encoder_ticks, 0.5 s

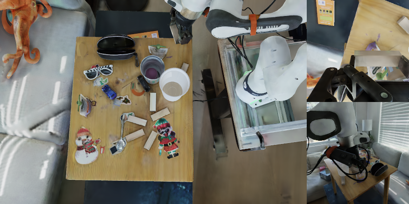R joints -4 -38 -22 -140 -6 116 -30, 372 -182 147, 22 6 -97, -16 99 2, 75. Camera 528 294 1235, -3 -20 -98, -99 14 0
2005,1620,1794,452,1980,3364,1710,75

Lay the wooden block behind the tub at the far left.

2001,1722,1880,597,2002,3313,1919,36
